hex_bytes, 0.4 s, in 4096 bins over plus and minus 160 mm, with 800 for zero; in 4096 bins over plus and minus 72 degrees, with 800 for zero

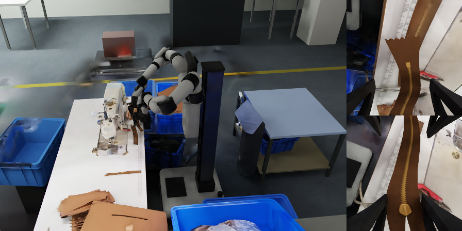R -254 1161 1684, 1 77 -63, -88 -30 -38, 41. L -217 1166 1591, -28 95 15, -90 -21 -38, 66. Base. Camera 1245, 0 56 83, 100 0 0

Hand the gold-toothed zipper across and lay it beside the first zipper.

8028187F87F48007FF9C87E57FD8098037FA800A4B800800800
